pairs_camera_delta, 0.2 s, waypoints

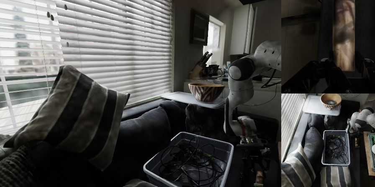R 702 482 802, 2 93 -36, -66 28 69, 39. Camera 392, -3 -98 -21

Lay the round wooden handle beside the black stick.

position x=-11 y=+19 z=+4 rotation rx=+2.8 ry=-1.4 rz=+0.9 grip=-39
